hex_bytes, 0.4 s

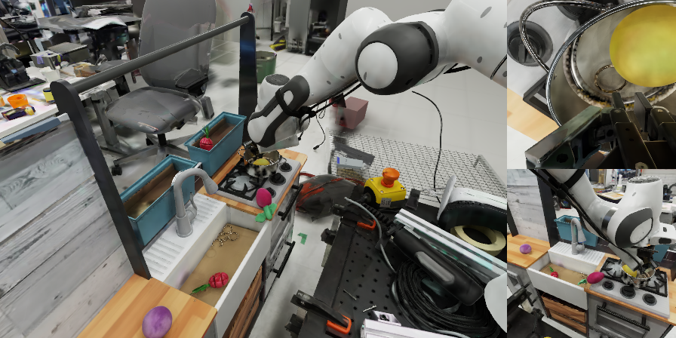R 16 630 903, -15 95 26, -92 -3 -40, 19. Camera 695, 0 60 80, 100 0 0

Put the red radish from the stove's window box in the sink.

8398125EA79684B75CCD0
